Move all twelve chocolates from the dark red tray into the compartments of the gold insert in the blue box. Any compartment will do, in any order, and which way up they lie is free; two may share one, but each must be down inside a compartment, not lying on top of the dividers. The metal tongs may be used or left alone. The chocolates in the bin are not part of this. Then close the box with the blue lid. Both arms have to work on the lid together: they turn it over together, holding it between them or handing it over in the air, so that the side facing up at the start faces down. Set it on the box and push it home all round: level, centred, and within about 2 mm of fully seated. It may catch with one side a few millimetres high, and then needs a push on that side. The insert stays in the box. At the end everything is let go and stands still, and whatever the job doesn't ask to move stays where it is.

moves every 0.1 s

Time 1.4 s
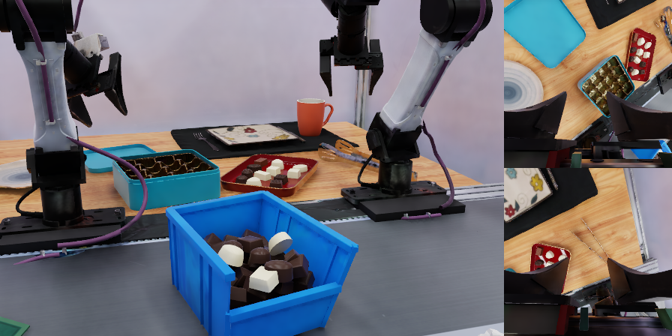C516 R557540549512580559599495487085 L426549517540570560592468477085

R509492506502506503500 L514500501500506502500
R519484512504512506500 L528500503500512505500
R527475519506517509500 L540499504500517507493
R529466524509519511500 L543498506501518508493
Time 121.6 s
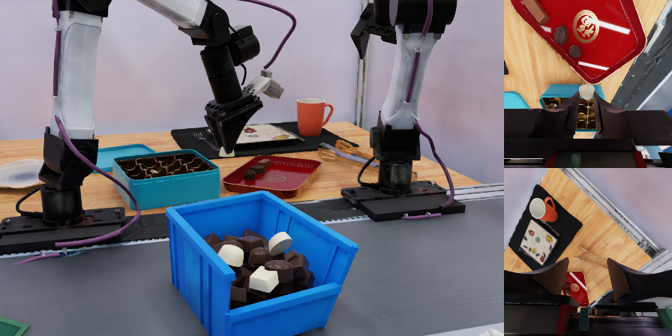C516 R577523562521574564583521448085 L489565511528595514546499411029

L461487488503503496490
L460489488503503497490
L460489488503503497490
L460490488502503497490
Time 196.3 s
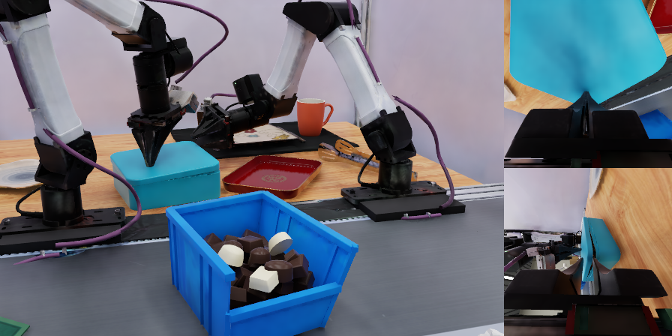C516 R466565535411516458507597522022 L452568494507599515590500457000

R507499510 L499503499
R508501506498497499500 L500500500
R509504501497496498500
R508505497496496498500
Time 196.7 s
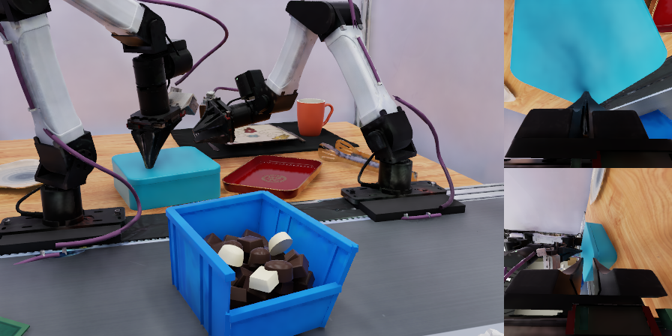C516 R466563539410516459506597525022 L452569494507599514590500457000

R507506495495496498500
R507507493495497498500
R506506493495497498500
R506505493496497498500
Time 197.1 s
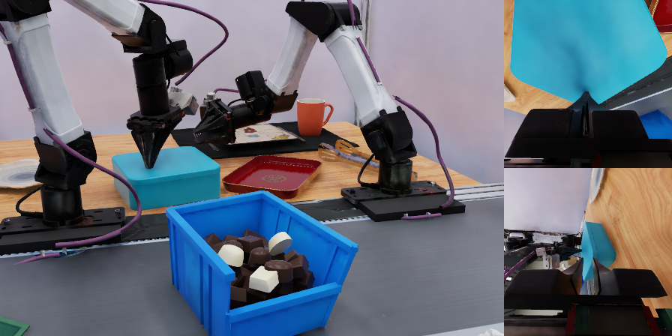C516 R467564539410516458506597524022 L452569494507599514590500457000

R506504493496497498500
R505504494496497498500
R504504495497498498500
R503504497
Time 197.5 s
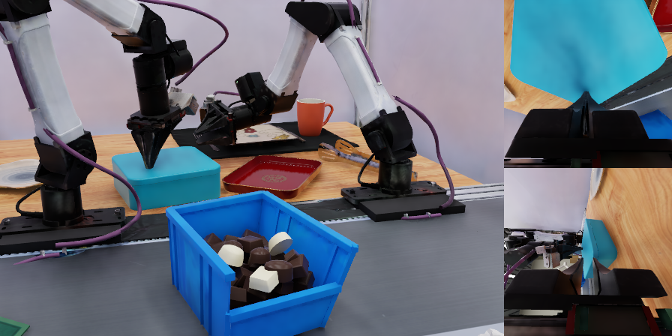C516 R468564538412516456506597522022 L452569494507599514590500457000

R502503498
hold
hold
hold
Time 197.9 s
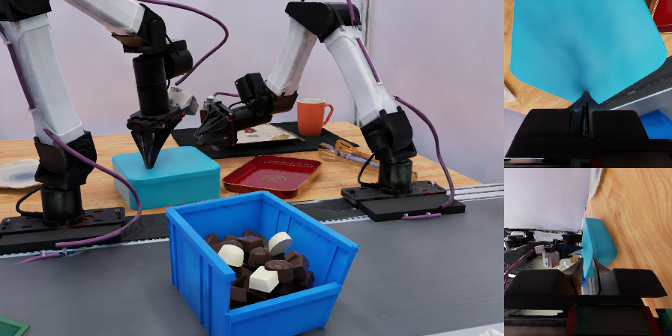C516 R468565538412516455507597521022 L452569494507599514590500457000

R499497513 L501489505
R498494526 L502479509500498500500
R496490539 L506479523500496500500
R495487543 L508483531501494500500
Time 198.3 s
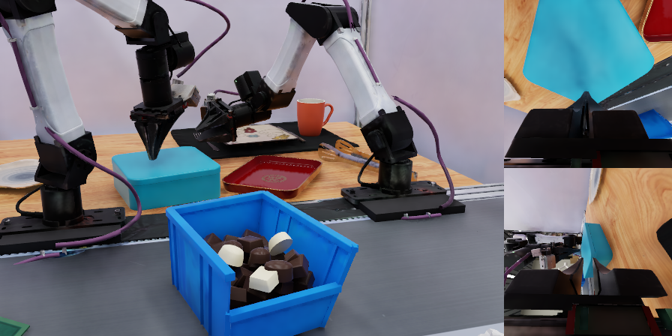C516 R468564544412516456507597521022 L453565497507599515591500458000

R497490528 L505493524500495500500
R498493520 L504497521499495500500
R499496515497498498500 L504495521501496500500
R498494517 L507493525502495499500
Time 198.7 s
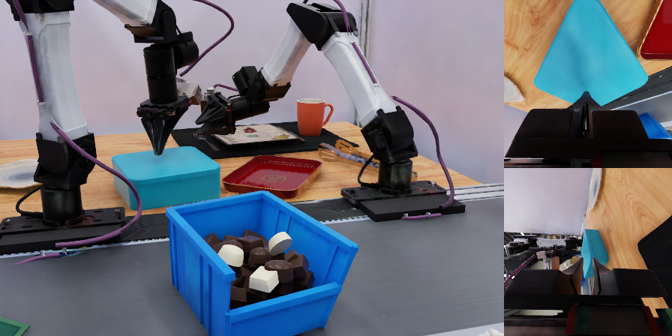C516 R466562555411516457507597522022 L454565506505599513593501463000

R498494515 L506494521502496499500
R500494509 L505497516502497499500
R500496503 L504499514502497499500
R500496499 L504500513502498499500
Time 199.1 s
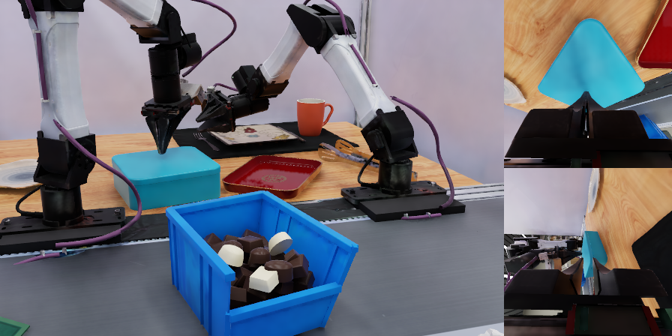C516 R467561558412517457509597521022 L455566509504599512594501465000

R499496499 L505500513502498499500
R498495500 L506499514503498498500
R498495500 L506499515504498498500
R498495500 L506498515504498498500
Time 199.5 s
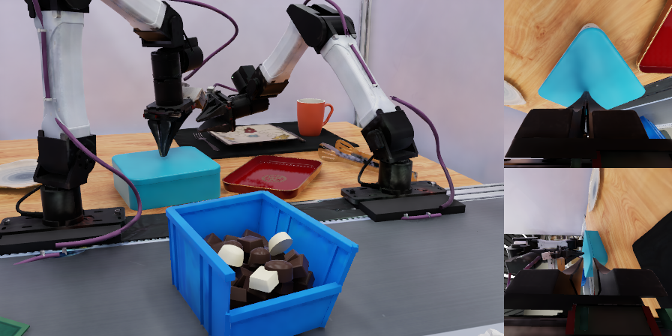C516 R467561558412517456508598521022 L456568511503599511594501466000

R499497500 L505497513504498498500
R499498499 L505495511504498498500
L504494508504499498500
L503494507504499498500
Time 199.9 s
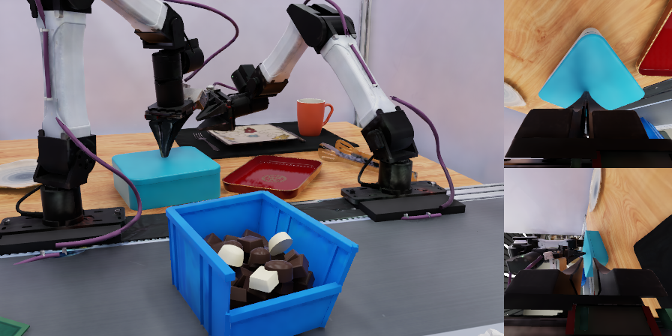C516 R466560558412516456508598521022 L456568512503599511594501466000

L503494507504499498500
L503494507503499498500
L503494506503499498500
L502495505503499499500
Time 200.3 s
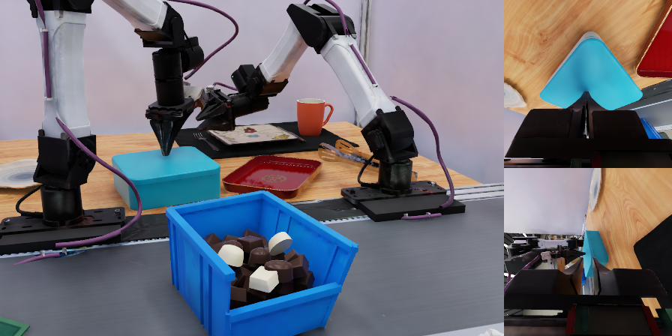C516 R466560558412516456508598521022 L456568514504599513594501466000

L502496503
L501497501
L501497500
L501498500
L501498500
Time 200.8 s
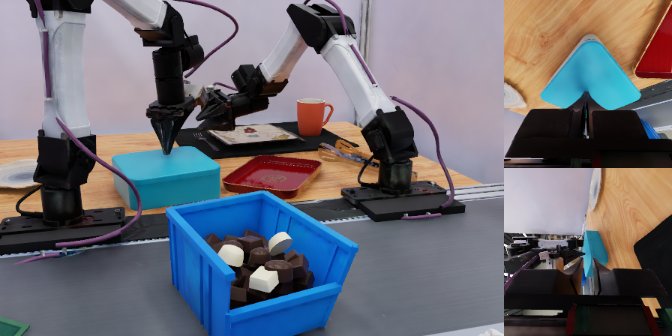C516 R466560558412516456508598521022 L457567514505599514594500467000

hold
hold
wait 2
L500503499
L500507499
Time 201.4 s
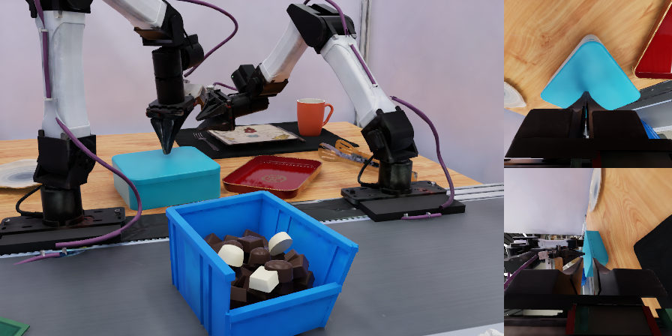C516 R466560558412516456508598521022 L457567515505599515595500467000

L499509499
L498511497
L496515492
L493519488
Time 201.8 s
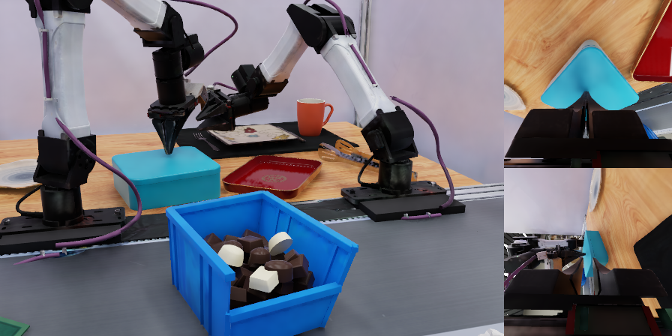C516 R466560558412516456508598521022 L457568516506598517595500467000

L492521485497500501500
L492520486497500501500
L492522484496500502500
L492523483494500503500
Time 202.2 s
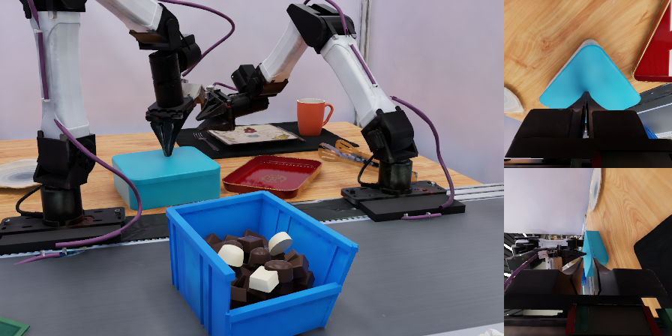C516 R466560558412516456508598521022 L457568515508598520595499467000

L491525482493500503500
L490528481492500504500
L489530479492500504500
L489531478491501504500
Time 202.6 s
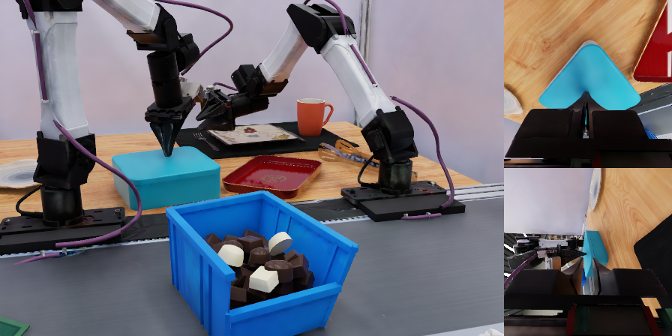C516 R466560558412516456508598521022 L457568515509597523595499467000

L489531478490501505500
L489531478489501505500
L489532478489501506500
L489532478489501506500
L489531478489501506500
L488532479488500506500
L488532479488500506500
L489531478488500506500
L491519484488498506500
L494508489488496505500
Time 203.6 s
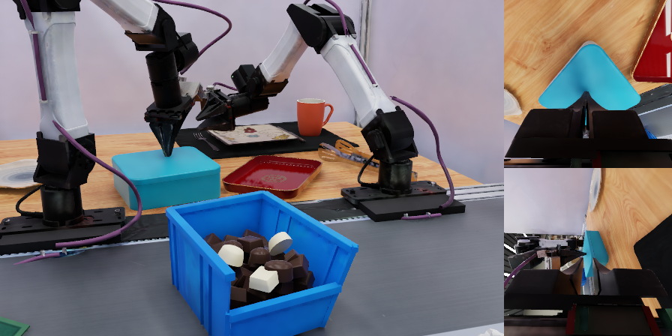C516 R466560558412516456508598521022 L457568515509597524595499468000

L495495496488494505500
L496483502490492504500
L486483512493491503500
L474491518493490503500
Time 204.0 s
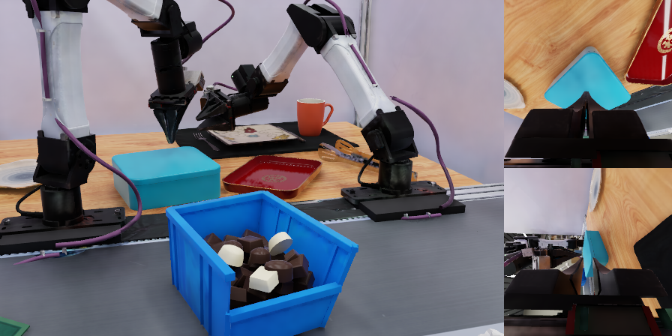C516 R466560558412516456508598521022 L458561520508597523597498474000

L469510513491492504500
L473523506490495504500
L485527497492500503500
L493524494494503502500
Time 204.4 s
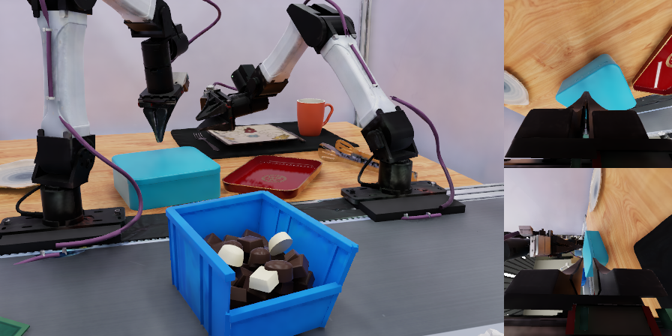C516 R466560558412516456508598521022 L451563525504598520599499483000

L495524492495503502500
L494525490494503502500
L493528487494502502500
L492530485494502502500
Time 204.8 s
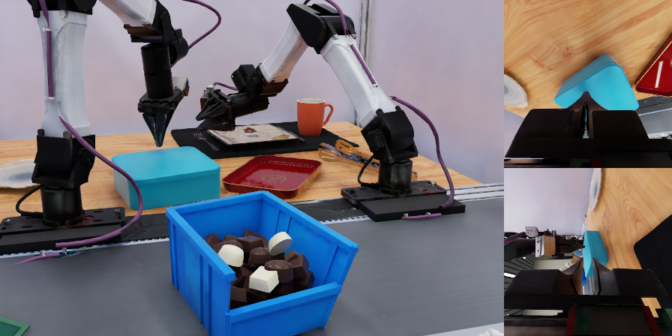C516 R466560558412516456508598521022 L451566524504598519598500482000

L492531483495502502500
L492529484496502501500
L492526485496502501500
L492528485494502502500
